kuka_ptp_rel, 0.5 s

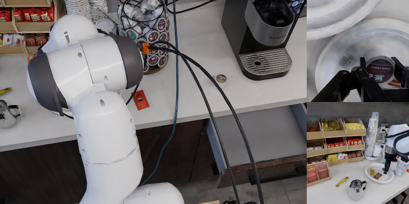R joints 9 27 4 -120 -4 148 -25, 568 135 38, 0 0 -100, -64 77 0, 44. Camera -212 -27 1107, 55 -8 -83, -14 -99 0

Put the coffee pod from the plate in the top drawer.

PTP_REL {A1 -0.42, A2 -7.53, A3 0.59, A4 -1.30, A5 1.04, A6 -6.25, A7 -0.74}
GRIP(3.5)
